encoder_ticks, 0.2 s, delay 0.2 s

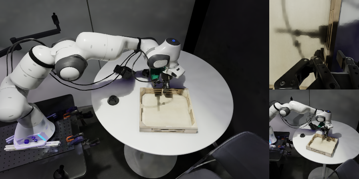R joints -5 48 -1 -65 1 114 15, 765 -72 47, 1 0 -100, 35 94 0, 35. Camera 341 -648 837, 24 61 -75, 93 -36 0
1991,2594,2041,1313,2060,3340,2222,35

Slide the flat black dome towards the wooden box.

1997,2393,2044,1059,2055,3385,2208,35
